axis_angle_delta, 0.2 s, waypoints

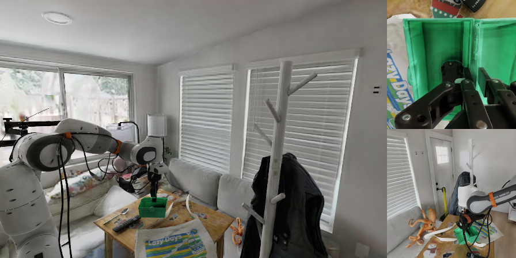R 499 91 132, 0 1 -100, 67 74 0, 16. Camera -54 -728 668, 71 69 -15, 70 -71 3

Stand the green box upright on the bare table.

position: 1.1 4.2 -0.1; rotation: -0.05 -0.02 1.00 9.3; gripper: 0.0
